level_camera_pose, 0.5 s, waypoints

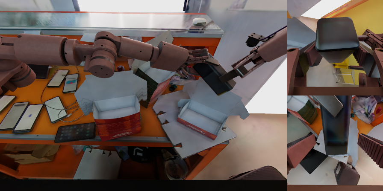R 257 256 339, -33 88 34, 71 0 70, 80. L 211 264 379, 94 32 11, 34 -88 -33, 56. Base. Head 0 46. Camera 576, 0 72 69, 100 0 0
R564564335467588534571500570080 L553566345594532511534412467056 B500500500 E500500

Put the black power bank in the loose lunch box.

R562570337467588534571500570081 L553566345594532511534412467016 E500499
